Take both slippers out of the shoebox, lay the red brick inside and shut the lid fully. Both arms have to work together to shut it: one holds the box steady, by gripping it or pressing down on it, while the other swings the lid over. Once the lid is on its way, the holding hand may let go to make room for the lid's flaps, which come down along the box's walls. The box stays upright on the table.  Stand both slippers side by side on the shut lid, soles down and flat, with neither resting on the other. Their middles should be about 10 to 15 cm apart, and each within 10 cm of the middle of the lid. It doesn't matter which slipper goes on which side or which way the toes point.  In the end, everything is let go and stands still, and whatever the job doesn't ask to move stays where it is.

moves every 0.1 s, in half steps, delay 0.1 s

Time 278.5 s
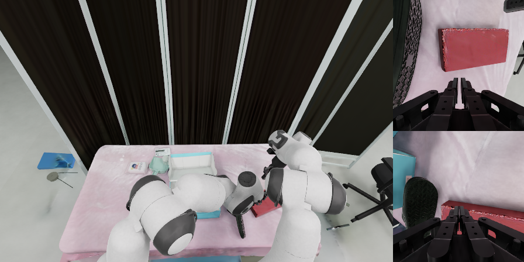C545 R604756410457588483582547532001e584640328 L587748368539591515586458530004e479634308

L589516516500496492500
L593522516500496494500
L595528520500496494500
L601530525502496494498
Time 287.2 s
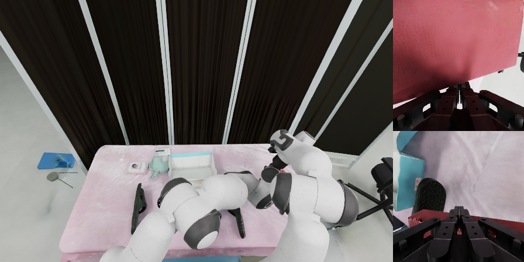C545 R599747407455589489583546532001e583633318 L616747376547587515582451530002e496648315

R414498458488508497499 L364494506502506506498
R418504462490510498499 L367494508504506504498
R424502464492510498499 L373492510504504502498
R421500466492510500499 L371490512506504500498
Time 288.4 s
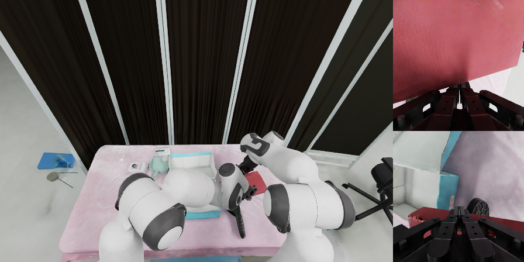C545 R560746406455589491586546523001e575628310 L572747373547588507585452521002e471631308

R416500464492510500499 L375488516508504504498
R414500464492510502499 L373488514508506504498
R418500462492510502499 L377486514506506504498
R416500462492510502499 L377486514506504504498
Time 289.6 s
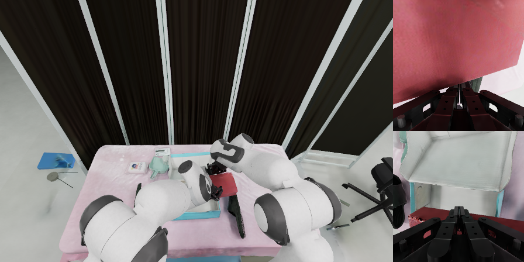C545 R522745406454589498588546514001e567628307 L531747372548588502587452510002e461623288

R410512462488508499499 L377490518506502502498
R410514462488508501499 L377492518506502502498
R414516464488506501499 L383492521508500502498
R432516465486504501499 L407492522508498502498
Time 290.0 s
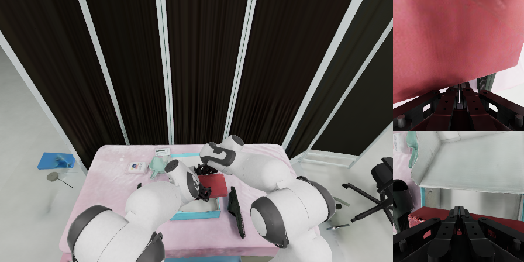C545 R510744406454589501588546510001e564628307 L517748371548588500587452507002e459623283

R449528468486502501499 L427504521508498502498
R461538470486502501499 L445512519506496502498
R469544473486502501499 L453520518506496502498
R473538475486500501499 L461516520506496502498
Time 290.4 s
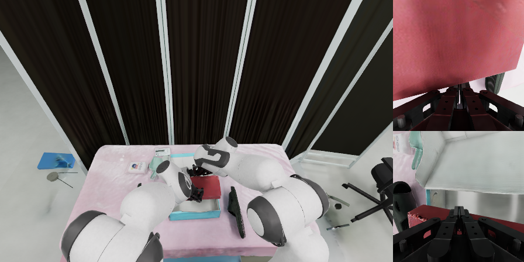C545 R504747405454589501588546508001e562629309 L509749371548588500588452505002e458622281

R475534479488500501499 L469520521506494502498
R477528483490500502499 L473520523506494502498
R479528485492500502499 L475522523506494502498
R481528487492498502499 L477524521504494504498
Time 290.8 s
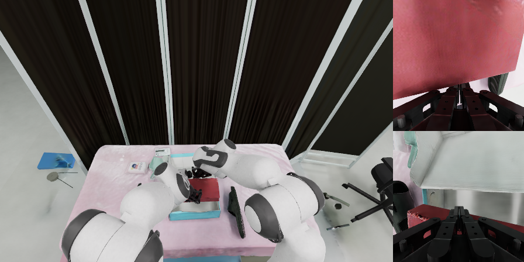C545 R503751405454589500588546506001e561630312 L508751370549587500587451504002e458622282

R481528487494498502499 L479524521504494504498
R480528489494498502499 L479524519504494504498
R482524489494496502499 L481520519504494502498
R482518489494496502499 L483514519504494502498
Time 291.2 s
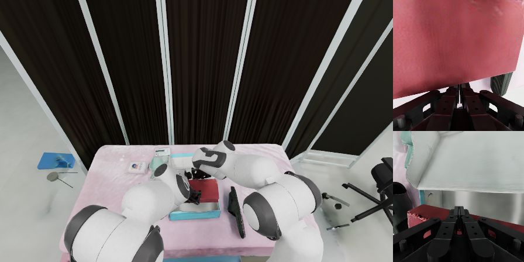C545 R503754405454589500589546505001e561631313 L507754370548588500587452504002e458623285

R482512489496496502499 L483510519506494504498
R484510489496496502499 L483506519506494504498
R484508489496496502499 L483504519506494504498
R485508487496496502499 L485504517504494504498
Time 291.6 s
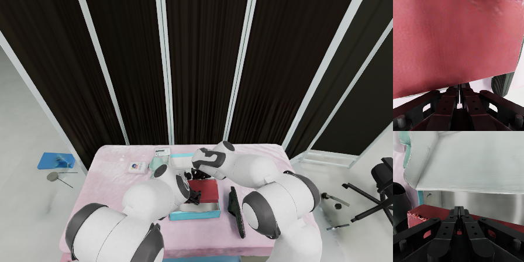C545 R503755405454589500589546505001e560632314 L507755370548587500587452504002e458623286

R487508485496496502499 L485504515504494502498
R491508484496496500499 L489502514
R493506484496496500499 L489502514
R495504486 L491500516
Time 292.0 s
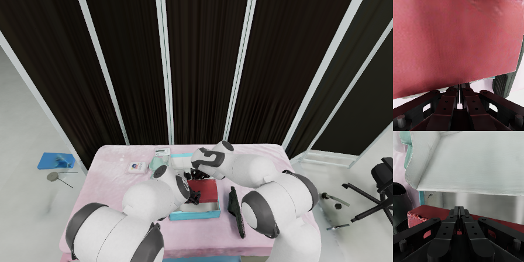C545 R501755405454589499588546505001e560632315 L506756370548588501588452505002e458623286

R495504486 L491500516
R497504486 L491500516
R497504484 L491500514
R497504484 L491500514
R497504484 L491500514
R497504484 L491500514
R497504484 L491500514
R497504484 L491500514
R499530488 L493524520
R498554492 L493548528502500502498
R498578490 L493574526
R499596488 L495588524
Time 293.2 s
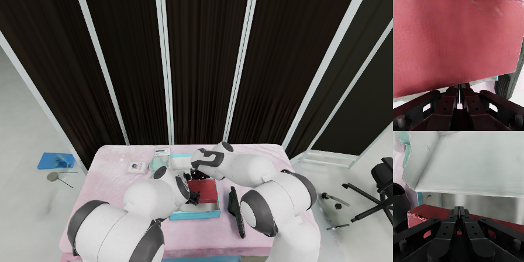C545 R501758405454589499588546505001e559633317 L505759371547588502588453505002e458623290

R499600488 L499594524
R499594488 L501590526
R498568492 L503564528
R500552492 L503550528
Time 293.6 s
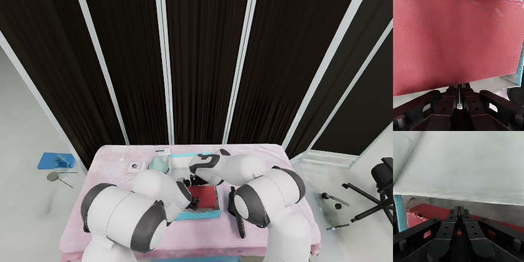C545 R501772404454589499589546505001e556638323 L505772370547588500588453505002e458626302

R500542492 L503540526
R500526492 L503526526506496498498
R500526490 L503524522
R500526490 L503522520
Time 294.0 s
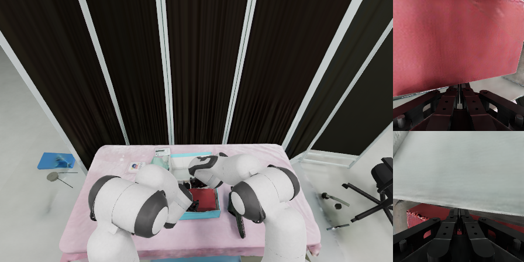C545 R501778404455589498589545505001e555642327 L505779369547588501588453505002e458629310

R500528490 L503522520
R500522492 L503516522
R502516494 L503510524
R502510496 L503502526
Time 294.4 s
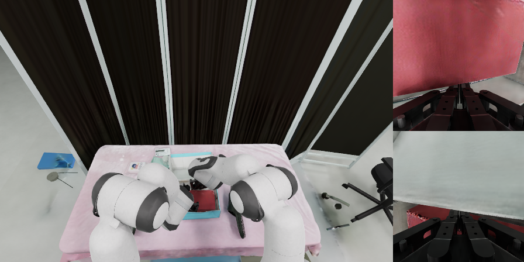C545 R501781403454589498589546505001e555643329 L505782369547588501588453505002e458631314

R502504502504500502499 L503498520496498500498
R500502508510500504499 L503496512490498500498
R499502514516500503499 L502496504484498499498
R503504516518500503499 L504498494478498497498
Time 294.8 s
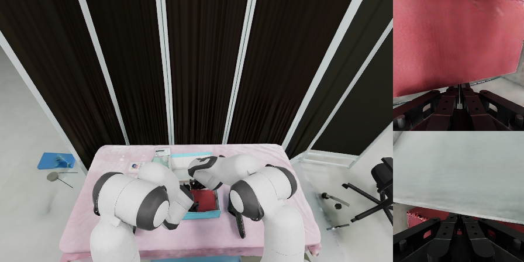C545 R500782404453589500588546506001e555643329 L505782369547588501588453506002e458631315

R507504516518500501499 L507498488478500497498
R509502514512500501499 L507498486482500497498
R509500512508500500499 L509498486486500497498
R509500512 L509498486490500498498
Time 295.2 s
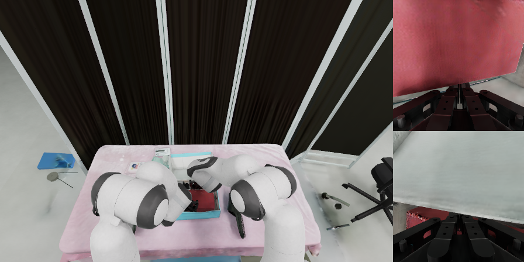C545 R500782405453588506588546510001e555644330 L504782370547588496588454509002e457631315

R508498510 L509498486490502498498
R508498510 L509498488490502498498
R508498510 L509498488490502498498
R508498510 L506500490492500500498
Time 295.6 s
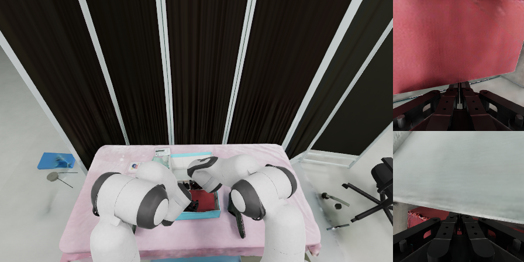C545 R500782405453588507588546511001e556644330 L504782369547588494588453510002e457631315

R506500508 L504500490
R502500506 L504500492
L502500494
hold
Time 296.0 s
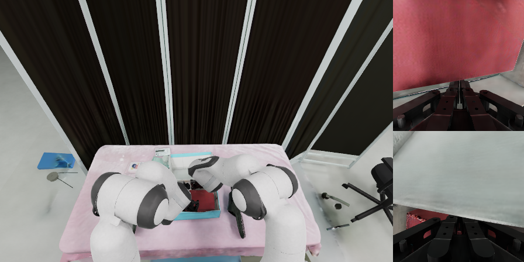C545 R501782406453588508588546511001e556644330 L505782368548588492588453511002e457632315

hold
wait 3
R504492498 L494490492
R510482494 L491482486
R518464493 L481464479
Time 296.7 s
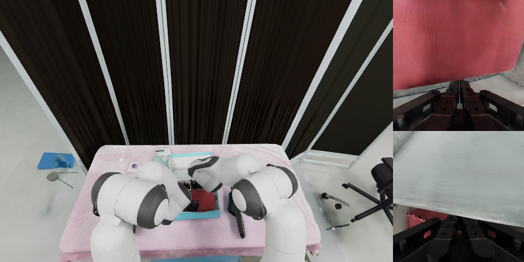C545 R501782406453588508588546511001e557644330 L505782368548587492588453511002e457631314

R529446489 L471446477
R545416480 L455418484
R558392469 L442394493
R566364469 L436370493
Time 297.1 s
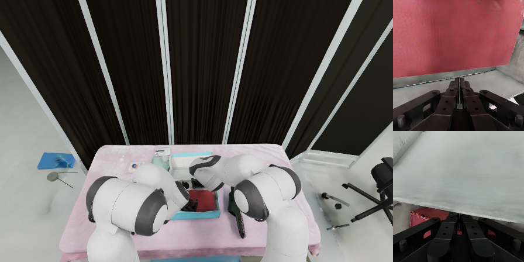C545 R503777407453587510588546511001e558641327 L503776367548587490588453511002e457628308

R568346469494500500499 L432354491
R581352476498494504499 L422362490505498512514
R593364480502488508499 L414376490509500522506
R605410485505482514499 L414422492510500535514
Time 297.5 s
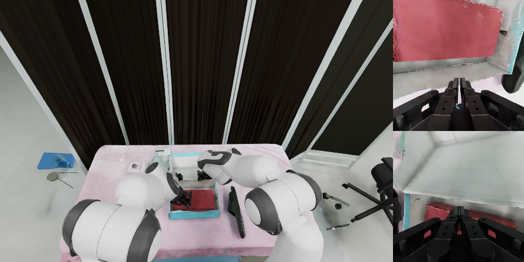C545 R512757409451586511587548514001e563632315 L494758369546588490589455510009e455623289

R611450489509474518499 L420462496510500541507
R589482488509476516499 L438490495508500534508
R582496494511474519499 L442508499506500536512
R574498499513472523499 L438514507508500538511
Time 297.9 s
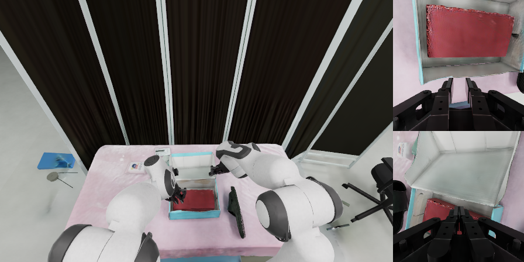C545 R528749410443582511581553526001e570628309 L483750369529595493595471508019e456622277

R558496501511474521499 L445512511510500535511
R566494511513474523499 L443512515512500535515
R571494519515472525499 L439512517512500539511
R559494519513474523499 L447510514510500535509
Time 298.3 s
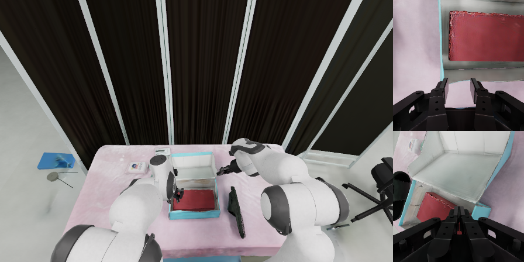C545 R538749411435575510572557540001e574629312 L475752370511599495599489506037e458622276

R565504525515472525499 L465506510509500522500
R565512531517468527499 L484504507508498510500
R548536538519466529499 L490504506508498504500
R534560544519466531499 L492504504506500502500
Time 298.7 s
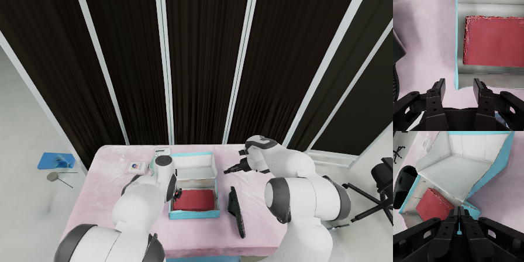C545 R549750415426567507559559555001e579633318 L471752371501600497600499506042e459622277

R518562537513472525499 L492504502506500502500
R498572536511474523499 L492502502506500502500
R484576537511474521499 L494502502
R478572537511476521499 L496500500
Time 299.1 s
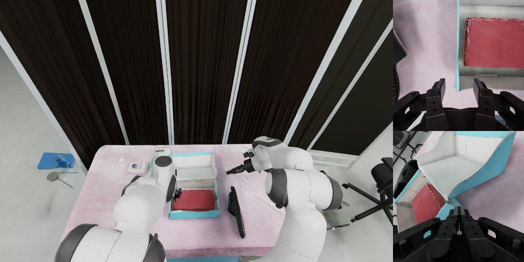C545 R553760420419558503545559567001e585643331 L470753372500600499600500507042e460622277

R481552529507482518499
R487544525505484516499
R491534522505486514499
R493528520505486514499
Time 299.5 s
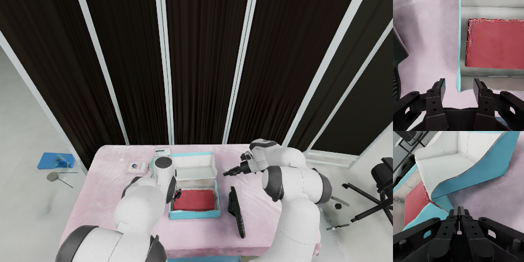C545 R550770424415553498535558573001e587653340 L469753372499600500600501506042e460622276

R493524516503488512499
R496520510502488510499
R498516506502490510499
R498512504502490508499
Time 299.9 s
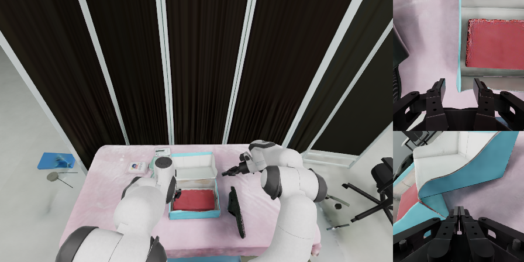C545 R548775427413550497530557576001e589660345 L469753372499600500600501506042e460622275

R498510502500490508499
R498510500500490508499
R498510498500490506499
R500506496500490506499
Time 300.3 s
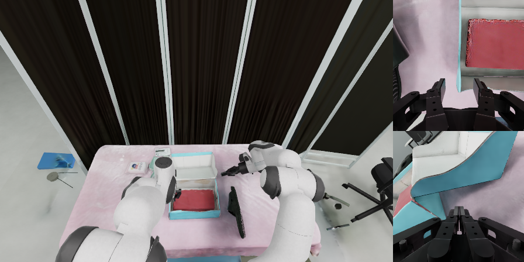C545 R548778429412548496527556578001e590663347 L469753372499600500600501506042e460622275

R502500492498492504499e516514505
R504496490498492504499
R505494488496492502499
R507494488496494502499
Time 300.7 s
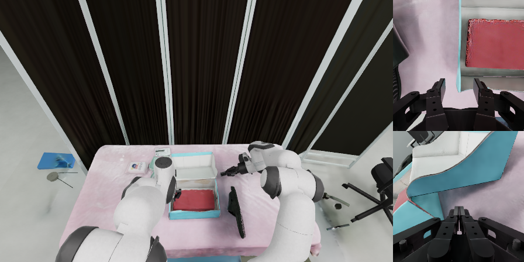C545 R547779429411546496525556579001e591665347 L469753372499600500600501507042e460622275

R505496488496494500499
R502496490496494502499
R502498492
R500498496
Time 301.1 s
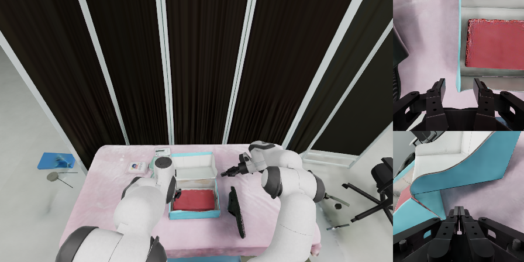C545 R548778428411546493523556580001e591666347 L470753372499600500600501507042e460622275

hold
hold
hold
hold
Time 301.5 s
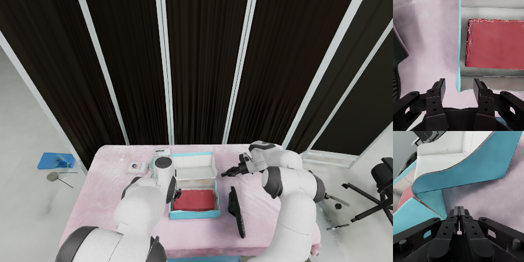C545 R548778428411545492522557579001e592666348 L470753372499600500600500507042e460622276

hold
hold
hold
R488508499 L498528504
R474518497 L498558506500502500500
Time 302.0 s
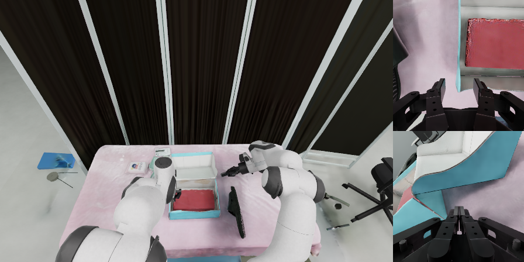C545 R548778428411545492522557579001e592666348 L470753372500600500600500506042e460622277

R464524496500502498499 L496582510
R452530498 L494596508
R450532500502504496499 L494594508
R454528502502506496499 L496576508
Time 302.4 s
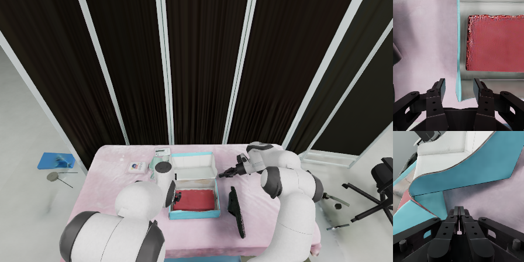C545 R543780427411544491521558578001e591667348 L469763372500600500600500504042e458623285

R454522502502506496499 L500548508
R456516502502506496499 L502524508
R460512500502508496499e492492498 L502506510
R472510501502508496499e498490496 L499498512
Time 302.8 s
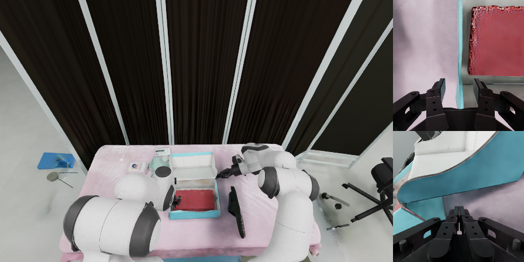C545 R537782427411544490520559578001e589669350 L469771371501600499600499504042e454624295

R476508499502508496499 L499496512502498504460
R482506497502506496499 L498498508502498502460
R484506497502506496499 L498500504500500500461
R484506497502506496499 L498502500500500500470
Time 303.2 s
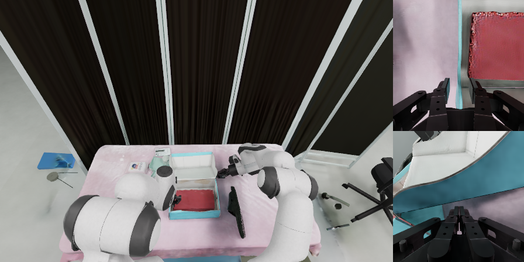C545 R532783427411544491521558579001e588669350 L469770373499600500600501505025e454624295

R482506497502506496499 L500502498498500500480
R482506497500506496499 L500502498498500500489
R486506497500506496499
R492506498500506496499e500490494 L500502498498502500495
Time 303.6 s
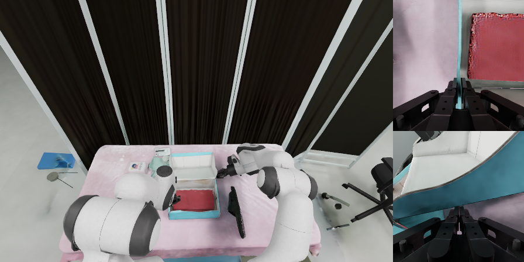C545 R530783427411544491521558579001e588669350 L469770373499600501600501506005e454624295

R494508498502506496499e502490494 L500502498498502500495
R496508498502506496499
R498508498502506496499
R498508496502506496499
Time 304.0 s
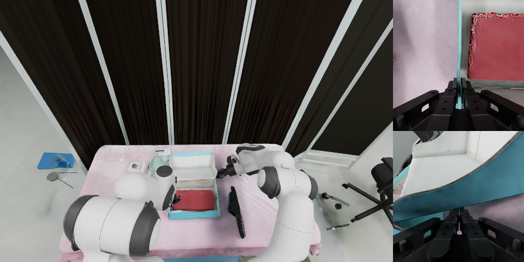C545 R529783427411544492521558578001e588668350 L469770373499600501600501506005e454624295

R498504496
hold
R502496498
R504492500
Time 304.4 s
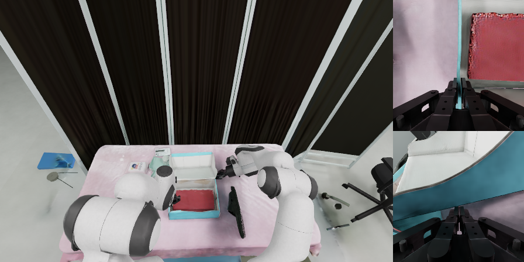C545 R529784427411546493524558578001e588668349 L469770373499600500600501506005e454624296

R504492500
R502494498
hold
hold
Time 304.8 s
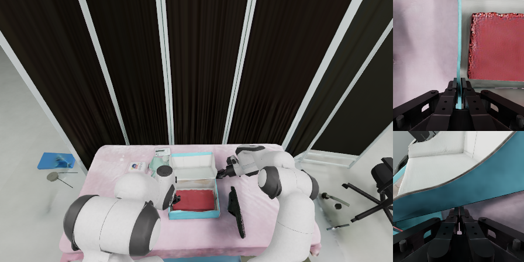C545 R529783427411546494524558578001e589667349 L469770373499600500600501505005e454624296

hold
hold
hold
hold
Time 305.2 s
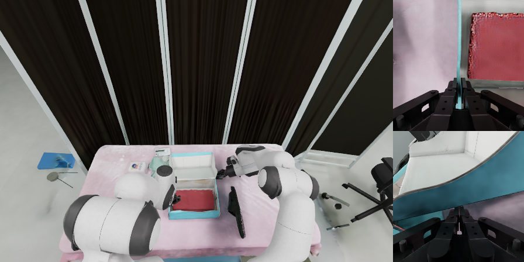C545 R529783426411546494524557578001e589667349 L469770373499600500600501505005e454624296

R497492514
R495484524
R492476546
R491472564
R488460578 L500502496
R486450585494498500499 L500502496
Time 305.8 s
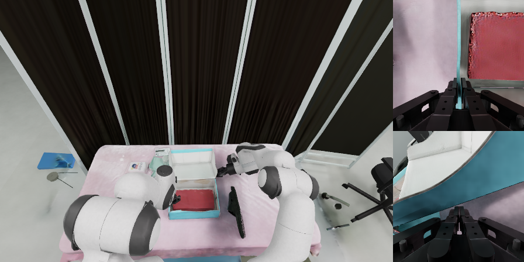C545 R530780431411546496525555580001e588667349 L469770373499600500600501505005e454624296

R484436577492496502499 L500502496
R485428567492496502499 L500502496
R488444549492496502499 L500502496
R493436530492496500499 L500502494
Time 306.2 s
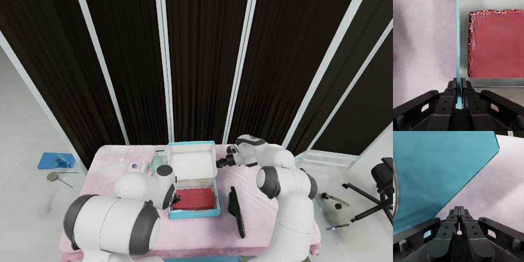C545 R529770441411546497526554580001e587667349 L469770373499600500600501505005e454624296

R495426512490494500499 L500502494
R498434500490494500499 L500502494
R503422484490494498499 L500502494
R507416470490496498499 L500502494
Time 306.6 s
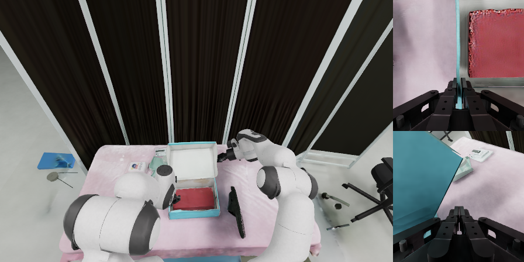C545 R528762445411545497525554580001e587664348 L469770374499600500600501505005e454624296

R510418454490496498499 L500502494
R513420443490496498499 L500502494
R511430436490496498499 L500502494
R509438432490498500499 L500502494
